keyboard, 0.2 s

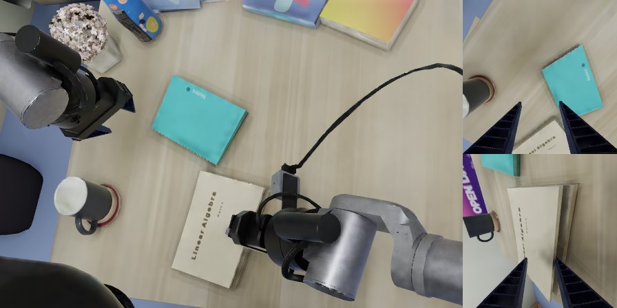R -306 823 121, -73 65 24, 61 76 -20, 41. L -493 707 322, -14 97 21, 83 0 56, 56. Camera 866, -35 89 29, 93 36 0

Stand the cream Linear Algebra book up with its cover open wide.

R> a6 r22 w21 q1 l1 x8 L> x1
